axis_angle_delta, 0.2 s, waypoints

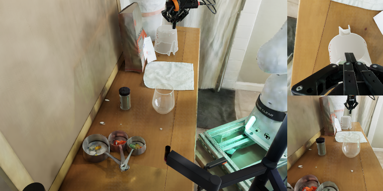R 565 111 167, 16 -9 -98, 33 94 -3, 3. Camera -415 715 680, 70 -32 -64, -41 -91 0

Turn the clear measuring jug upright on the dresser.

position: -1.6 0.2 -1.5; rotation: -0.19 -0.90 0.38 7.7; gripper: 4.4
